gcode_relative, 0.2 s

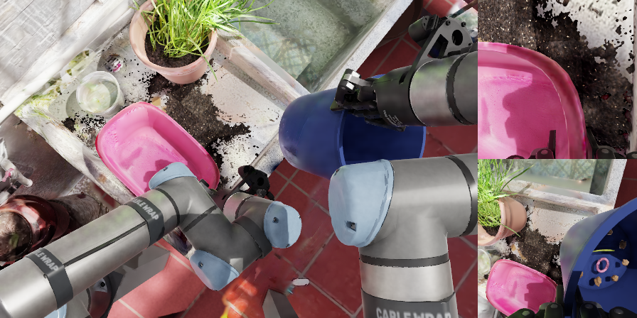R 542 -89 403, 5 42 -91, -9 -90 -42, 11. L 334 107 72, 0 59 -81, -36 -75 -55, 30. Camera 319 1 960, 15 6 -99, 36 -93 0

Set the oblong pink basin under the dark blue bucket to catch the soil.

T1 G91 G1 X-2.1 Y3.8 Z2.0 A3.9 B-0.7 C-3.5 S0.0
T2 G91 G1 X0.4 Y-0.1 Z2.0 A-0.2 B0.3 C0.0 S0.5
